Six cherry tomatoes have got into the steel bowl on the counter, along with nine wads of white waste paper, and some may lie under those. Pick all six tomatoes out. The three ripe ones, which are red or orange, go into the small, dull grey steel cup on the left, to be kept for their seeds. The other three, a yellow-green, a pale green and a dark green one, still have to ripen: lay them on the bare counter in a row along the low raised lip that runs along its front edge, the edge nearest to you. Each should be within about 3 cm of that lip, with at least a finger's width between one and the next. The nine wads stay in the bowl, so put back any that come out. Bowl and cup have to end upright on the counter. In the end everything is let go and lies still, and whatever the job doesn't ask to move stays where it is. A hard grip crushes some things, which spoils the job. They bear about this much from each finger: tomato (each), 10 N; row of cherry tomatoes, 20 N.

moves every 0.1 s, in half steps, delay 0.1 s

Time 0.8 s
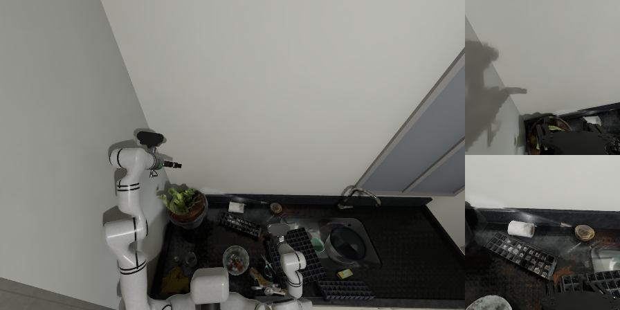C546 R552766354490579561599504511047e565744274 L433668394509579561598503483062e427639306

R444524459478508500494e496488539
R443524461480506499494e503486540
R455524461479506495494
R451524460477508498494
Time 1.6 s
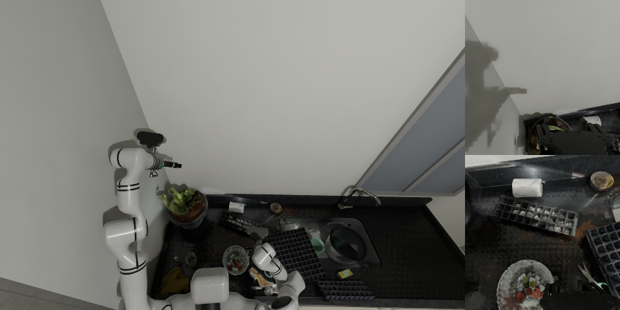C546 R530778336497595532600506494033e561739291 L433668394509579561598503483062e427639306

R451524463477506498500
R448526458478508500500
R449524460480506499500
R467514473486502500500e487486520
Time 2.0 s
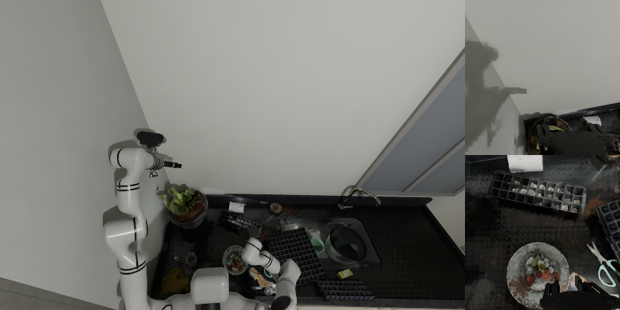C546 R521783328499599517599503487033e558735298 L433668394509579561598503483062e427639306

R472512478488502500500e493486519
R479512481489504498500
R475512482490502500500
R477510482490502502500e496486515
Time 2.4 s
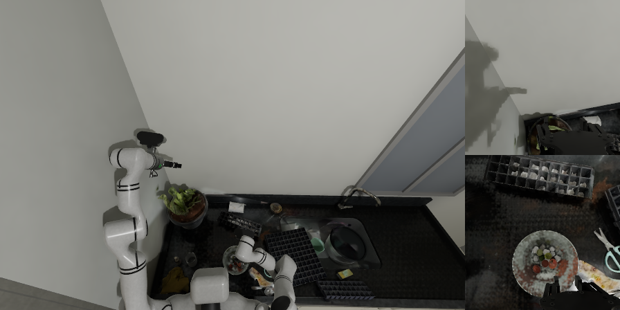C546 R515786323500600508599501484033e555733301 L433668394509579561598503483062e427639306

R481508485492502501500e505480519
R491504493
R491504493496502499500
R490506491e503482518
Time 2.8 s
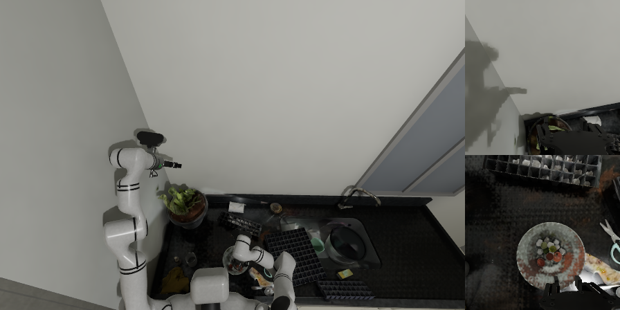C546 R512787321500600504598501482033e554731304 L433668394509579561598503483062e427639306

R488506490496502501500e508476521
R493504495496500499500
R496502499
hold
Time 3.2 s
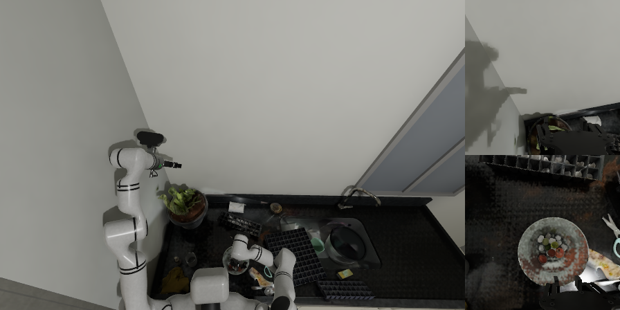C546 R510788319500600500598500481033e555728306 L433668394509579561598503483062e427639306

Re508488509
Re508488509
hold
hold
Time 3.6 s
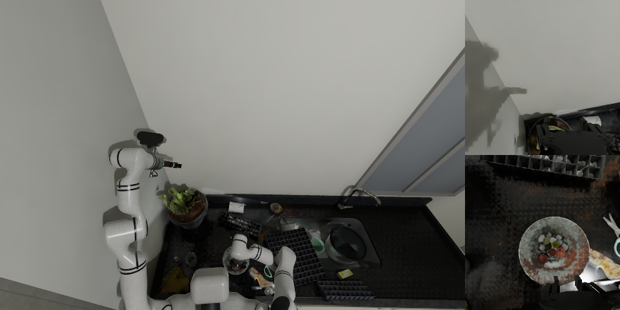C546 R510788319500600500598500482033e555727307 L433668394509579561598503483062e427639306

hold
hold
R494504501500510500495
R491506506500518500495
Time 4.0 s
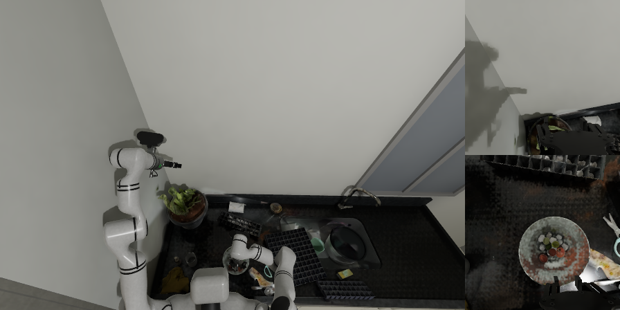C546 R510789319500600500598500480032e555727307 L433668394509579561598503483062e427639306

R485510507500526500500e496488511
R481512507500532502500e496486513
R484512513500532500500
R484514513500534500500
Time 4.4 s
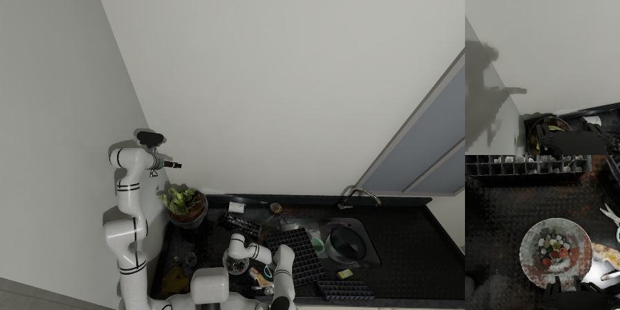C546 R507791320500600500592500460028e554725308 L433668394509579561598503483062e427639306

R477514510500534500500
R477514508500532500500e487492508
R485508505500518502500e500484514
R491506506500514502500
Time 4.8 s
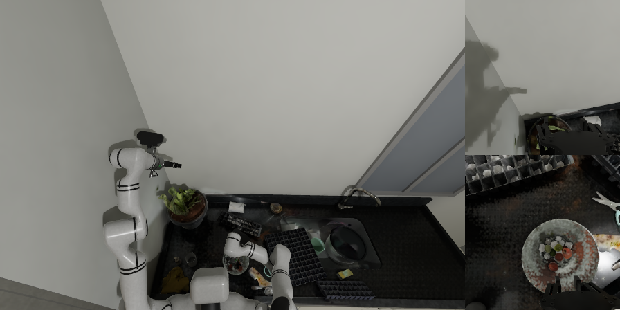C546 R503793322500600500580500440028e551726309 L433668394509579561598503483062e427639306

R493508507500522500500
R487510506500522500500
R488504504500510500500
R490504504500510500500e498488511
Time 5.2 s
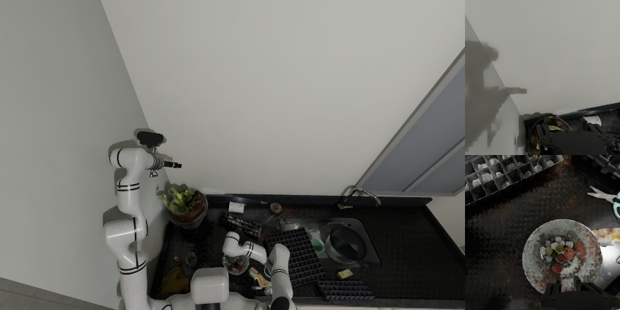C546 R502795323500600500571500430028e550725309 L433668394509579561598503483062e427639306

R488506504500516500500e498486511
R491506508500518500500
R493506505500516500500
R494504501500508502500
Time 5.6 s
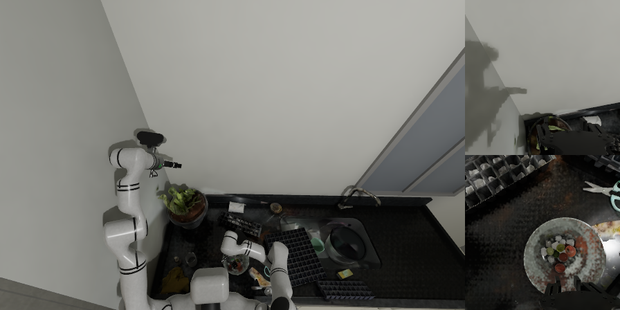C546 R501796324501600500563499422028e549724310 L433668394509579561598503483062e427639306

R494500501
hold
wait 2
R502514502
R504526501
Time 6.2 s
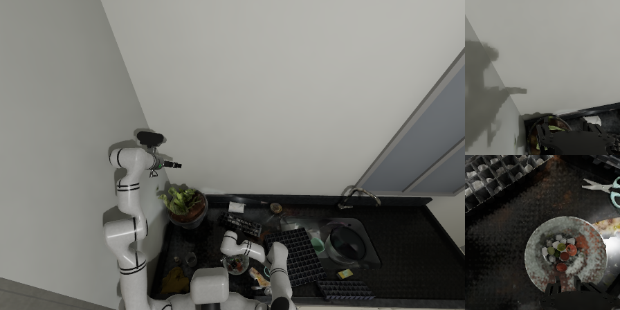C546 R500797325500600500562500421028e548724310 L433668394509579561598503483062e427639306

R508536501
R506538499
R506534499
R504520499e505494503
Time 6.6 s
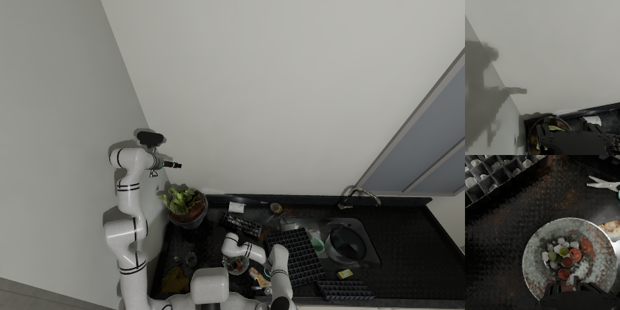C546 R501803325500600500562500421028e550726309 L433668394509579561598503483062e427639306

R502514498e503490508
R503514504
R502510502
R502510500
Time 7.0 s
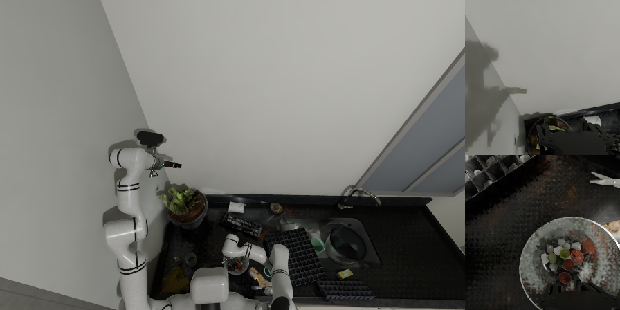C546 R501806325499600500562500421028e551726309 L433668394509579561598503483062e427639306

R500514498
R500514498
R500514498e501492506
R502514498e501492508
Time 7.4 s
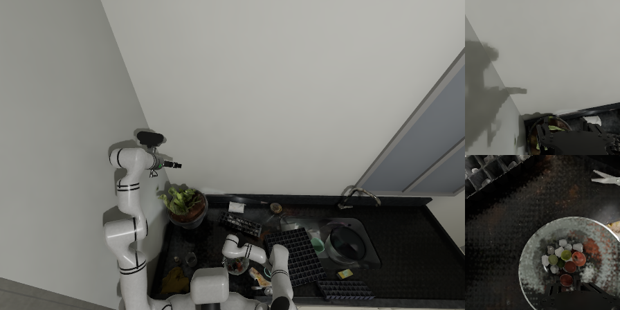C546 R501809325499600500562500421028e550726308 L433668394509579561598503483062e427639306

R502506502502500498495
R502502502502500498495
R500500500500498500494
hold
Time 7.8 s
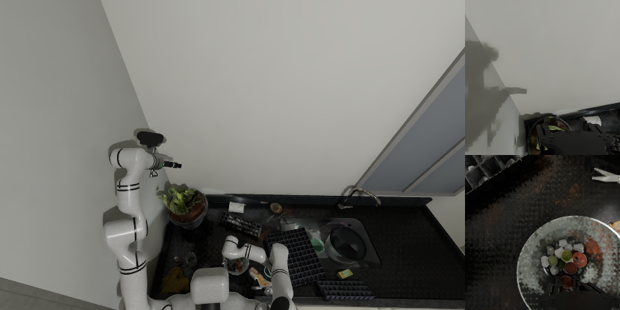C546 R501810325500600500562500421024e551725309 L433668394509579561598503483062e427639306

hold
hold
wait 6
R500488500
R500476500
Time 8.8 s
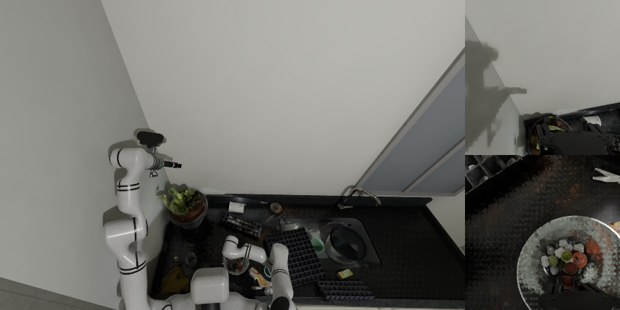C546 R501810325500600500562500421022e551725309 L433668394509579561598503483062e427639306

R494448503
R490428504502498502500
R479412508505494503500
R473404507504494501500
